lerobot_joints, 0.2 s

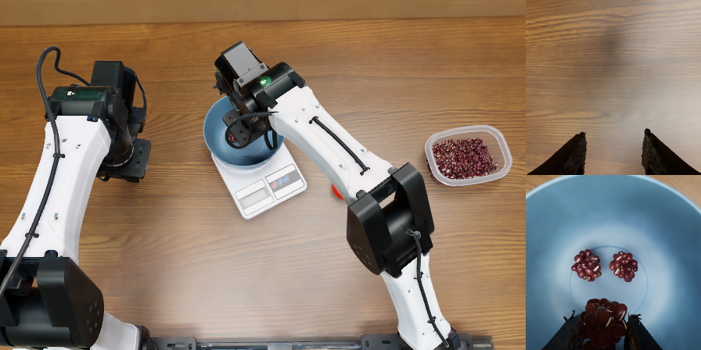R joints 36 130 118 -62 -2 1, 421 52 124, 24 20 -95, 58 -81 -2, 20. L joints -2 98 85 -76 -12 5, 316 276 169, 2 21 -98, -12 -97 -21, 33. Camera 40 11 904, 34 1 -94, -1 -100 -2
{"right_j1.pos": 35.8, "right_j2.pos": 129.8, "right_j3.pos": 117.9, "right_j4.pos": -61.5, "right_j5.pos": -1.6, "right_j6.pos": 0.7, "right_grip.pos": 23, "left_j1.pos": -1.8, "left_j2.pos": 98.4, "left_j3.pos": 84.9, "left_j4.pos": -75.7, "left_j5.pos": -11.8, "left_j6.pos": 5.1, "left_grip.pos": 37}

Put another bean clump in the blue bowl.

{"right_j1.pos": 36.0, "right_j2.pos": 133.2, "right_j3.pos": 118.4, "right_j4.pos": -61.7, "right_j5.pos": -0.8, "right_j6.pos": 0.7, "right_grip.pos": 10, "left_j1.pos": -1.8, "left_j2.pos": 98.4, "left_j3.pos": 84.9, "left_j4.pos": -75.7, "left_j5.pos": -11.8, "left_j6.pos": 5.1, "left_grip.pos": 36}
